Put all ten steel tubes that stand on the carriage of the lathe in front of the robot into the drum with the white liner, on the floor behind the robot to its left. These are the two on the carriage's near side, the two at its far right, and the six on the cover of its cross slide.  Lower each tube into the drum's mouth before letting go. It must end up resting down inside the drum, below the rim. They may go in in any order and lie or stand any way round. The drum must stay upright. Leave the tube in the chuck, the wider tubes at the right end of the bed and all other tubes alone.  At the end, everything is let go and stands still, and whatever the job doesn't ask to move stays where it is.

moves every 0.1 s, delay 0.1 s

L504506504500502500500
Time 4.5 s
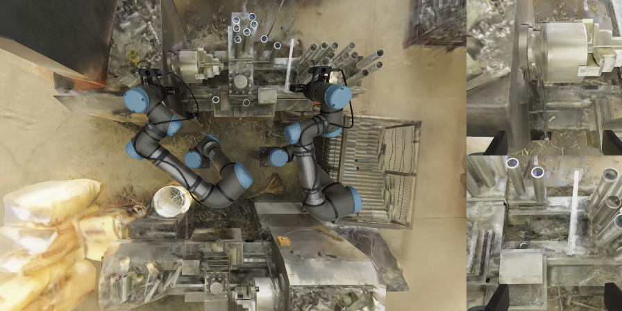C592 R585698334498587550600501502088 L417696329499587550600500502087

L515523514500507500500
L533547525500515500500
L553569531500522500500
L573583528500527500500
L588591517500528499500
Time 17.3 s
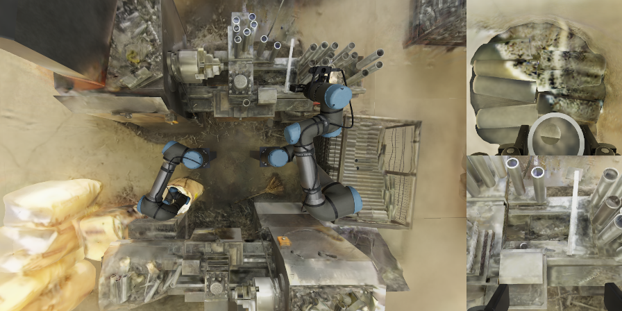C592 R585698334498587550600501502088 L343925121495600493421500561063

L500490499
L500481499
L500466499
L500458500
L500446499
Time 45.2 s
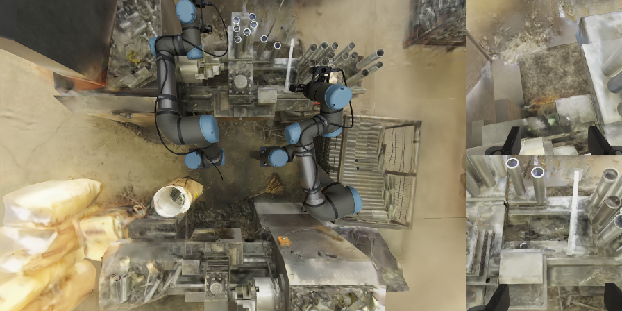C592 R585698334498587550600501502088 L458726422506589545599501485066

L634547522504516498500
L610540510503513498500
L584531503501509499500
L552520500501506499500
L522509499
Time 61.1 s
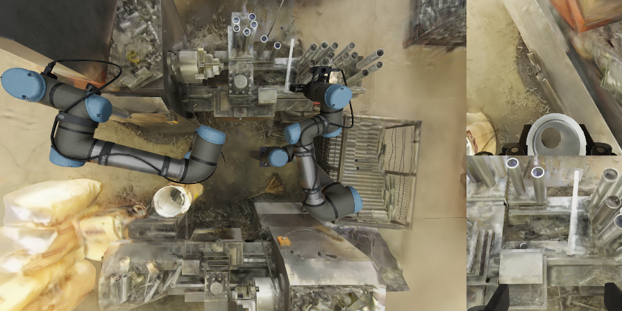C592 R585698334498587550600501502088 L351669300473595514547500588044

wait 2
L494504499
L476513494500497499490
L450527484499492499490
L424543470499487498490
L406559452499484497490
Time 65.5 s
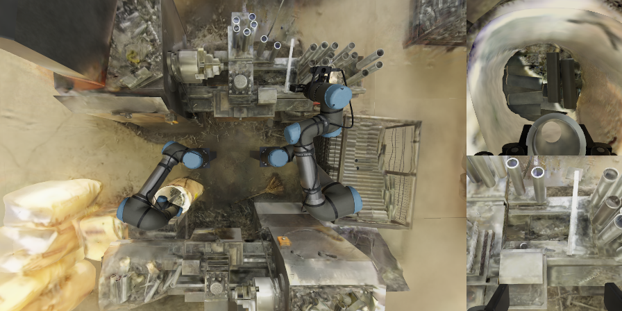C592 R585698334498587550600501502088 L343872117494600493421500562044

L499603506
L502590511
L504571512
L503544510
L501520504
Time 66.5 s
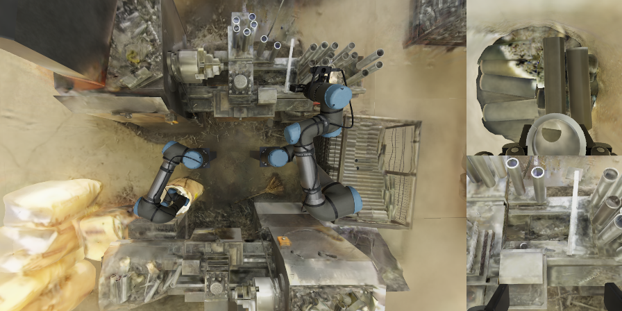C592 R585698334498587550600501502088 L343916121494600494421499562044

L499499499499500500521
L500499499500500500521
L500500501501500499516
L500491500
L499481499
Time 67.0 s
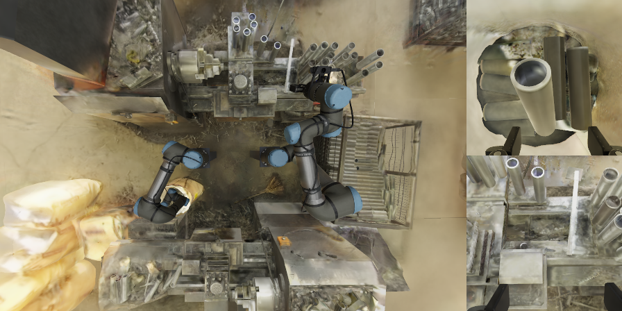C592 R585698334498587550600501502088 L343915121495600494421500562065

L500465499
L500457500
L500446500
L500442500
L500438500
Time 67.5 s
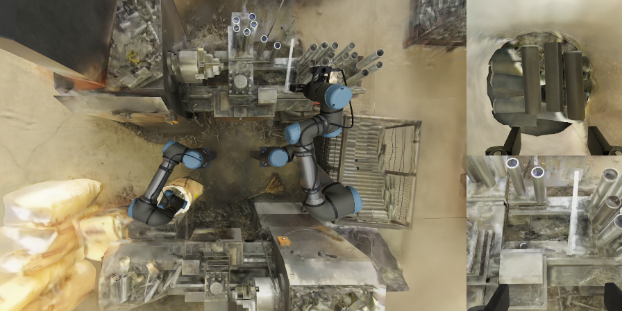C592 R585698334498587550600501502088 L343898121495600494421500562065

L500438500
L497439504
L495440507500502500500
L488444516499504500500
L483447523499506500500
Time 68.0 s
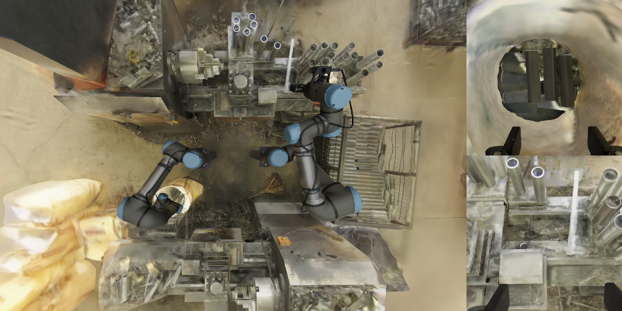C592 R585698334498587550600501502088 L341867123495600493422500563065

L477452531500508500500
L476454533500509500500
L475456534500509500500
L475455534500508500500
L478460530500508500500
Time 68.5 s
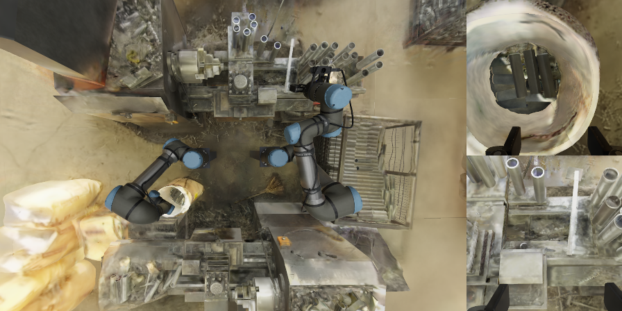C592 R585698334498587550600501502088 L331848136494600493430501572065

L481465527500507500500
L489481516500504500500
L496491507
hold
hold
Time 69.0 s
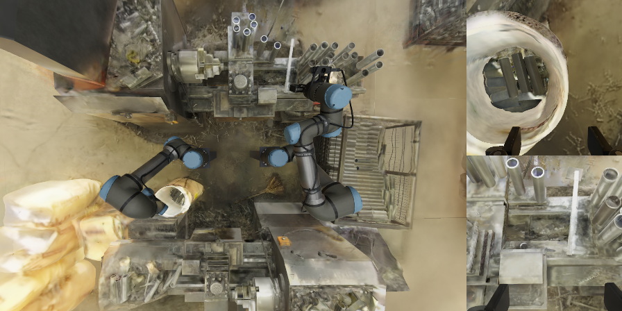C592 R585698334498587550600501502088 L325837144493600494436501577065

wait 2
L496496503500501500500
L482483513500505501500
L463464528499510501500
L445442546498515502500
L434424567498519503500
L431407590498522504500
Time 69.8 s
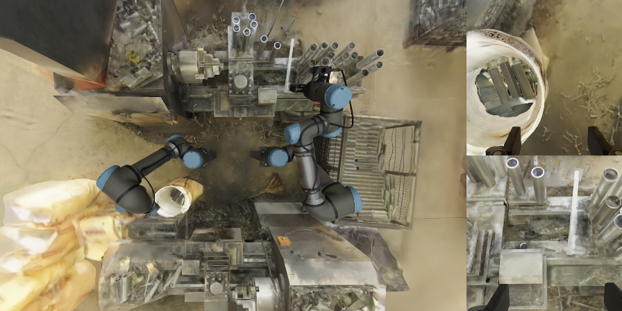C592 R585698334498587550600501502088 L308819159491599494449501586065

L456436564499515503500
L462427579499517503500
L467411605500522504500
L471420593499519504500
L488417600499519504500
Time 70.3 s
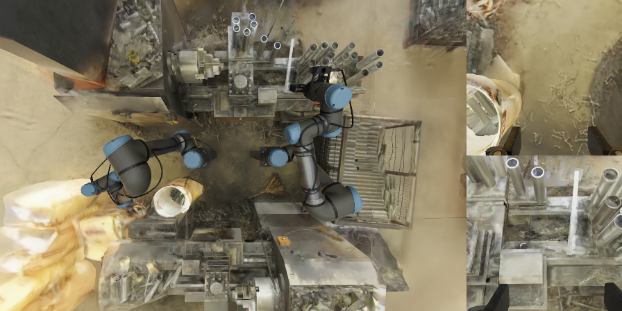C592 R585698334498587550600501502088 L289784197484599496476500597065

L506404621500522504500
L507414608500520504500
L526417604500520504500
L549410613500523503500
L544420599500520504500
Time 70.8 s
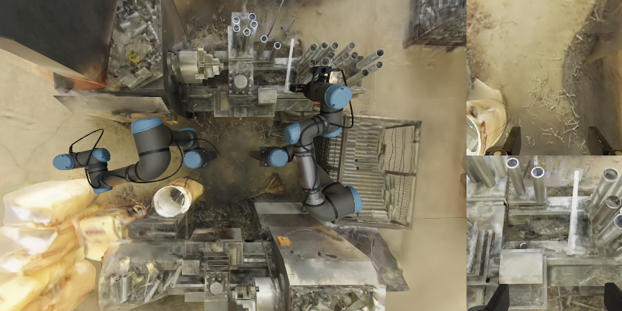C592 R585698334498587550600501502088 L292747244479598502506500600065

L557428585501518503500
L575428583501520503500
L567435573501518503500
L568447554501515503500
L575450547501515502500
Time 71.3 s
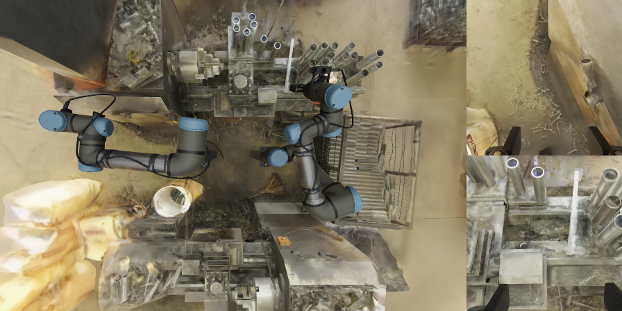C592 R585698334498587550600501502088 L320714283475596510536500593065

L595440552502518503500
L573458532501514502500
L545475517501508502500
L519489507500504501500
L504497502
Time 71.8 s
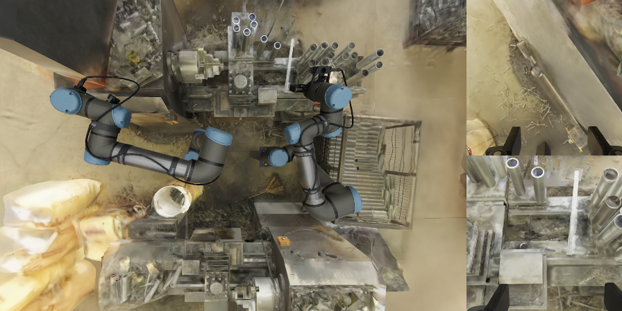C592 R585698334498587550600501502088 L351694300475595517555500584065

hold
hold
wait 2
L499499504
L497497515500503501500
L494495532501506501500
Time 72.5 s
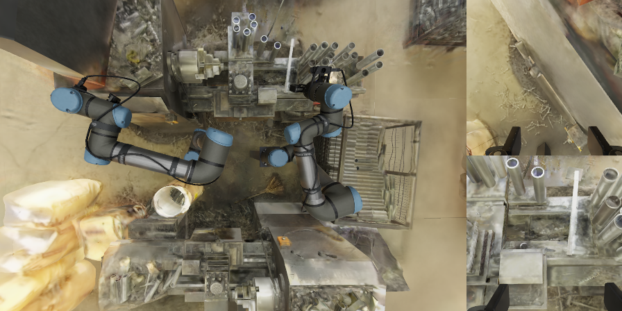C592 R585698334498587550600501502088 L351694302475595517556500583065

L492494551501510502500
L493495570501513502500
L498497590501516503500
L508500608502518503500
L522505624503520503500
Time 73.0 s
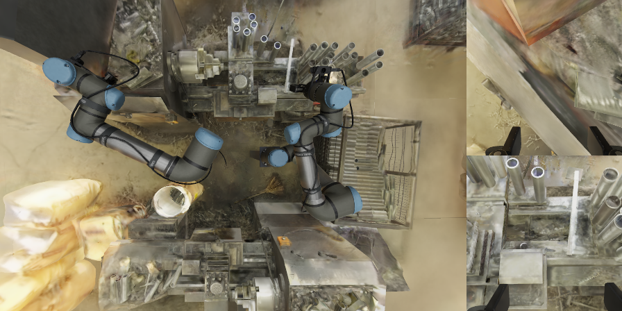C592 R585698334498587550600501502088 L348692331475594523570501571065

L540512637503521502500
L561520645503522502500
L545515594502514501500
L561520595502515502500
L586526606503517502500
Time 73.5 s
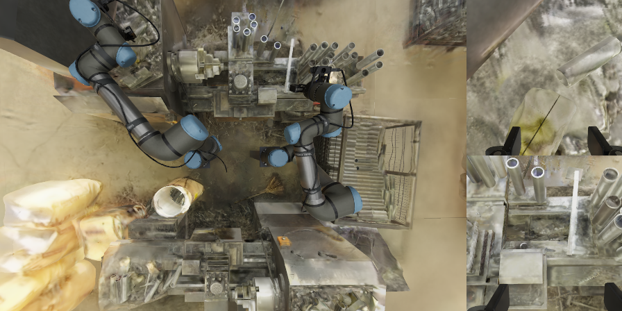C592 R585698334498587550600501502088 L366698386481592533588501548065

L579524593503515501500
L590529582503515500500
L616536586503517500500
L605533575503515501500
L608535560503513501500
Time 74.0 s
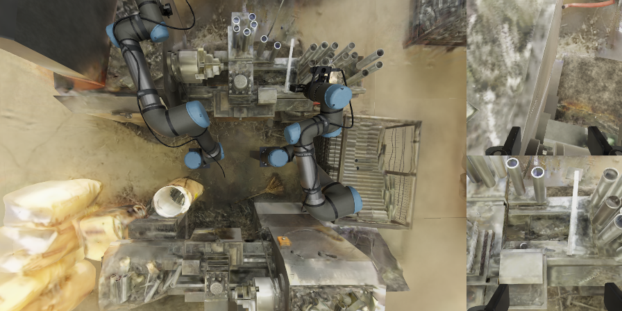C592 R585698334498587550600501502088 L410712430489590542597501523065

L626541554503515500500
L613536546502513500500
L606535531502512499500
L615537525503512499500
L601533521502511499500
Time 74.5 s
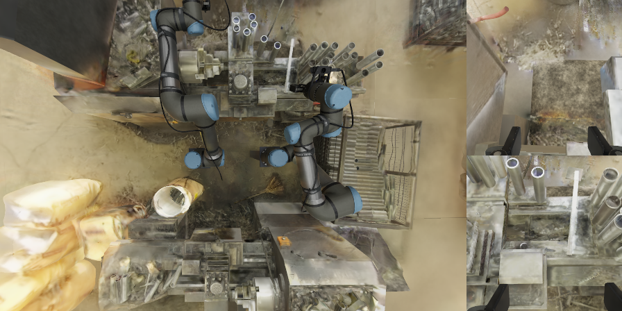C592 R585698334498587550600501502088 L466730453500588548600500500065

L585530510502508500500
L581528505502508500500
L594533503502509499500
L556520501501506499500
L523509500
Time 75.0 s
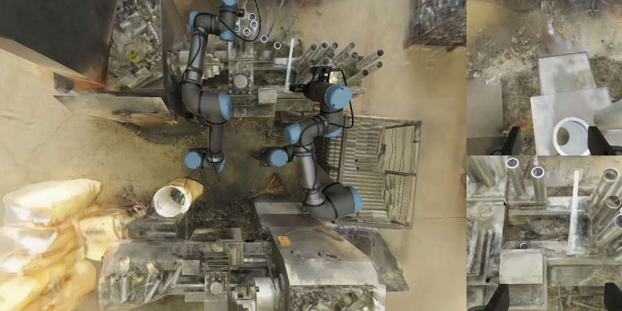C592 R585698334498587550600501502088 L503742457506587550599500488065

L506502500
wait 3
L500507500499500501500
L500513500
L500513501
L500513501
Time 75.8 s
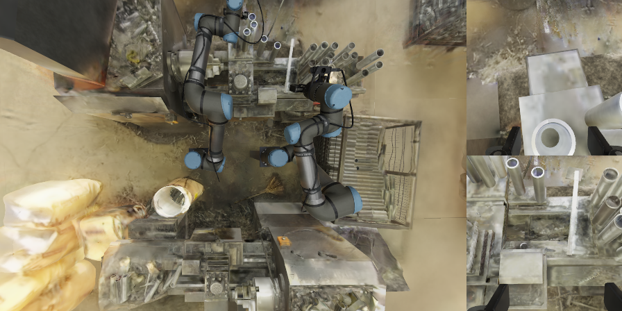C592 R585698334498587550600501502088 L504745457506587549599500487065

L500515500
L500518500
L500518500
L500519500
L500519500
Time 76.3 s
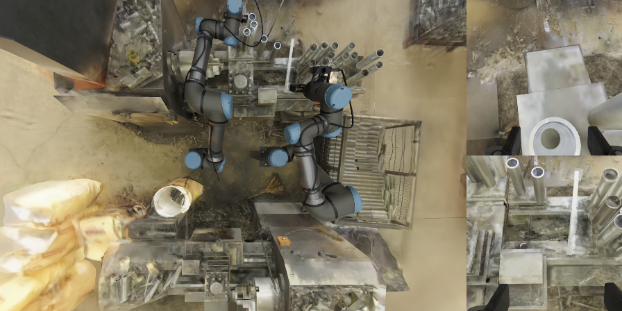C592 R585698334498587550600501502088 L504752457506587549599500487065

L500518500
L500511500500499500460
L500505500500499500460
L500502500500500500460
L500502500500500500460
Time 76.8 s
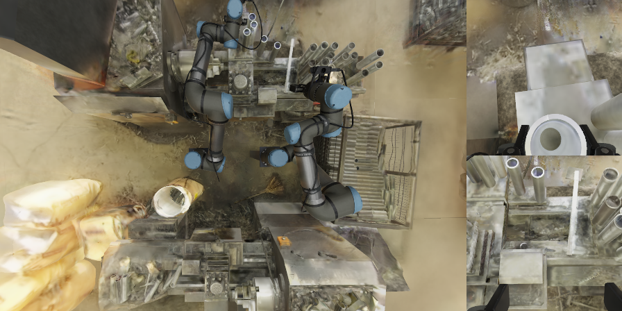C592 R585698334498587550600501502088 L504756457506587549599500488047

L500501500500500500460
L499501500499500500460
L499501499499500500460
hold
L500492500
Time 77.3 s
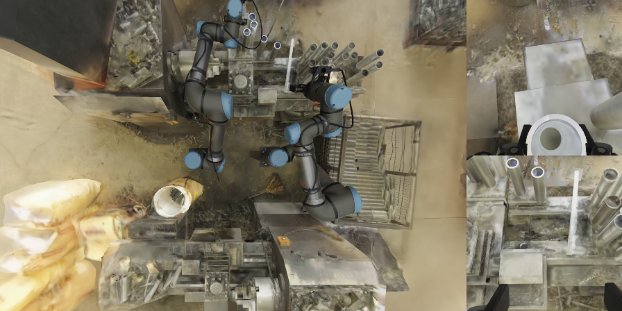C592 R585698334498587550600501502088 L504756457506587549599500488045

L500483500
L500466500
L500453501
L496440500
L491437500
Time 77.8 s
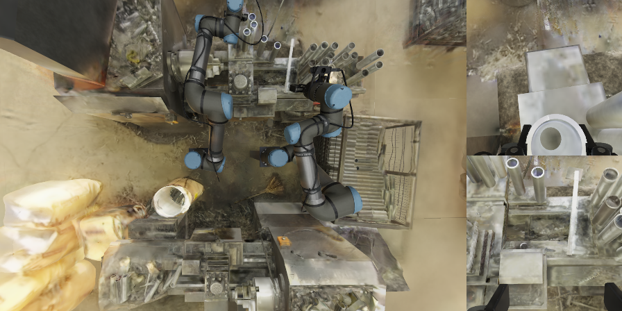C592 R585698334498587550600501502088 L504743457506588548599500488045

L480438497501498500490
L472442496501496500490
L463446493501495500490
L459448494501495500490
L457450493501495500490
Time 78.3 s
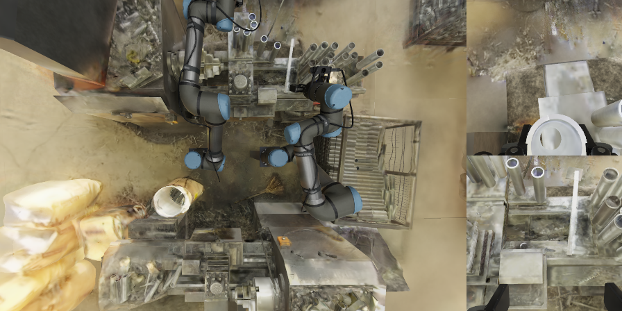C592 R585698334498587550600501502088 L493721455503587548600500492045

L457450493501495500490
L457451492501495500490
L457451492501495500490
L463456493501496500490
L467461494501496500490
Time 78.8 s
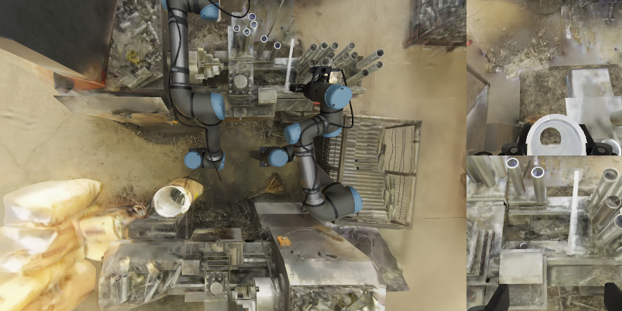C592 R585698334498587550600501502088 L474702451499588548600500500045

L481475496
L492486498
L500494499
L500494499
L500495499
L500495499
L500496499
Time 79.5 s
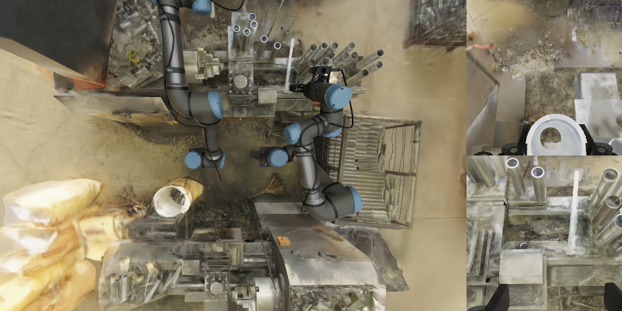C592 R585698334498587550600501502088 L467694450498587549600500503045

L500497500
hold
hold
L500503500
L500503500
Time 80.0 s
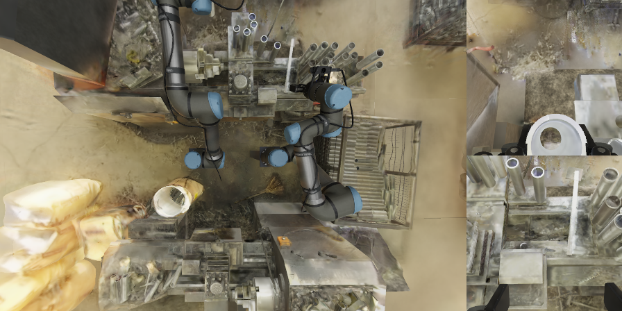C592 R585698334498587550600501502088 L467693450498587549600500503045

hold
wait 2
L493497499
L471492493500498500490
L440484484499494500490
L408476471498490500490
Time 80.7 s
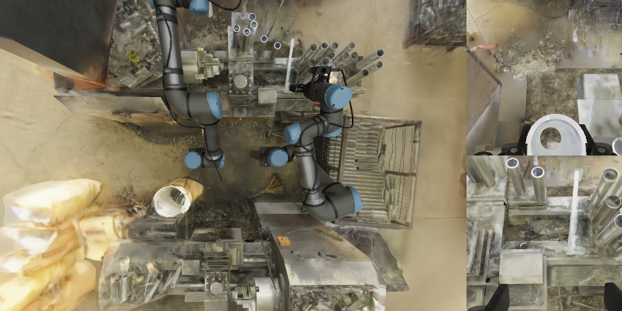C592 R585698334498587550600501502088 L461692448497587549600500505045

L385470457497488501490
L369468439496486501490
L362467419495484500490
L411478442497489500490
L414481430496488500490
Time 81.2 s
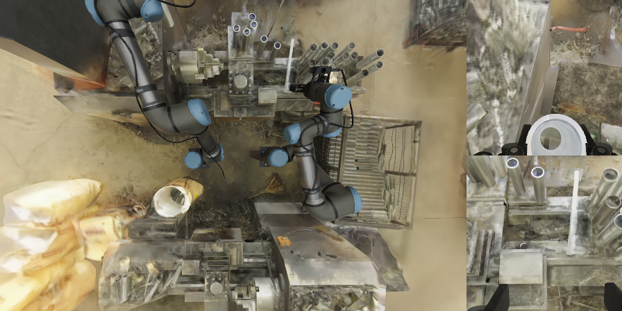C592 R585698334498587550600501502088 L403678419486590542596502528045

L408482409496485499490
L418484417496486499490
L434486411497487499490
L436491394496485498490
L443492405497486499490
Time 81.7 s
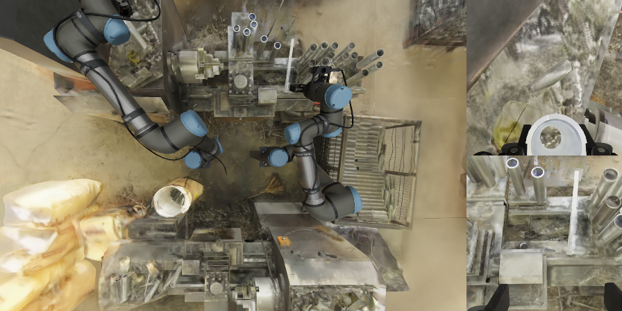C592 R585698334498587550600501502088 L374672385481592534589502545045

L460497406497487498490
L469503395497485498490
L466507358496479496490
L487511375497481496490
L500516390497483496490
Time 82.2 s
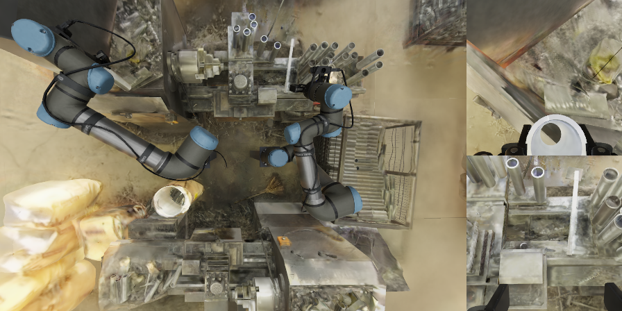C592 R585698334498587550600501502088 L356672332477594523574502567045

L510520408498484497490
L514521425499486497490
L515520443499488497490
L513516459499492498490
L509510477500495499490
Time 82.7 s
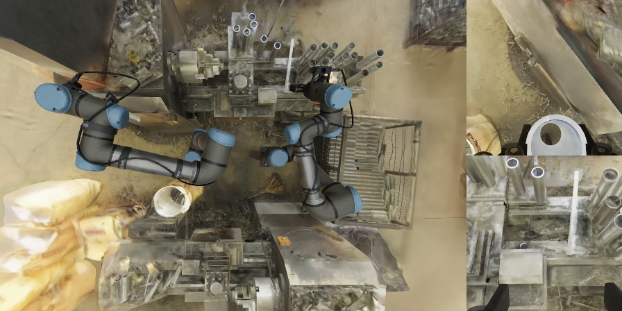C592 R585698334498587550600501502088 L361680295477596516557500582045

L504505490
L501502498
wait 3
L495503499500499499490
L478510494499496499490
L452521486499492499490
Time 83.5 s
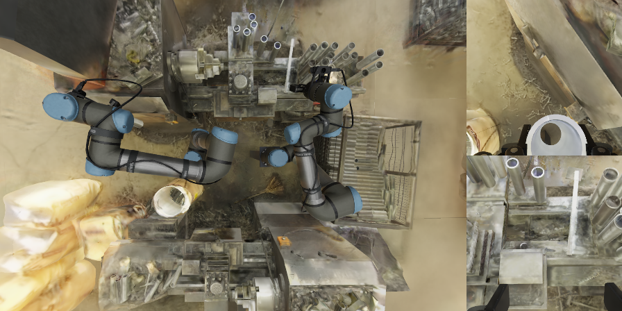C592 R585698334498587550600501502088 L362682291477596515554500584045

L427535473499487499490
L409548457499483498490
L398562438499479497490
L393576417499476497490
L433552441500484498490
